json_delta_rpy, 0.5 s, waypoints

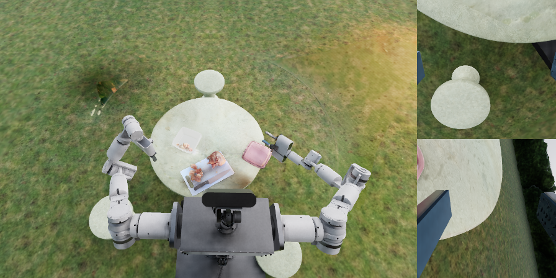R 620 -300 84, 75 62 -24, 41 -14 90, 61. L 415 417 231, -5 -4 -100, -65 -76 6, 94. Camera -121 42 1355, 50 3 -87, 2 -100 -2

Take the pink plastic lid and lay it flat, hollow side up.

{"right": {"position": {"x": -141.6, "y": -40.2, "z": -2.2}, "rotation": {"roll": -15.3, "pitch": -16.0, "yaw": 27.4}}}
